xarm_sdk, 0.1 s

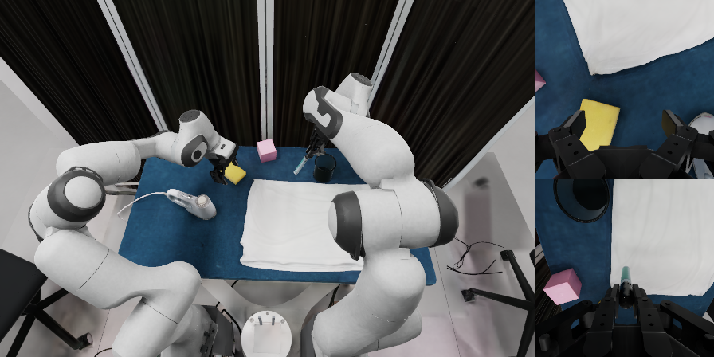R 573 -135 253, -10 33 -94, -99 -7 8, 15. L 547 169 119, -4 -29 -96, -93 36 -7, 84. Camera -94 -24 1147, 52 4 -85, 6 -100 -1
right.set_servo_cartesian([572.7, -135.5, 252.6, 175.3, 19.7, -87.6])
right.set_gripper_position(151)
left.set_servo_cartesian([547.5, 168.8, 118.7, -175.5, -16.7, -112.7])
left.set_gripper_position(845)

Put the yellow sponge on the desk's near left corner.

right.set_servo_cartesian([608.2, -166.5, 251.9, 172.2, 12.5, -88.4])
right.set_gripper_position(0)
left.set_servo_cartesian([577.3, 174.2, 103.1, -177.3, -9.9, -118.0])
left.set_gripper_position(848)
